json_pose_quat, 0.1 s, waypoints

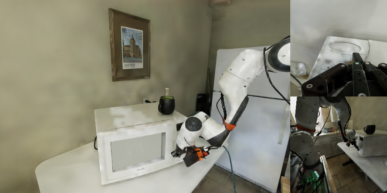R 580 44 87, 37 -39 -84, 40 88 -24, 0. Camera 221 721 624, 67 -71 -23, -73 -68 -1
{"arm": {"position": [0.580, 0.044, 0.087], "rotation": [0.228, 0.172, 0.944, -0.167], "gripper": 0.000}}

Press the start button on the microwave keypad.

{"arm": {"position": [0.580, 0.042, 0.087], "rotation": [0.233, 0.178, 0.942, -0.165]}}
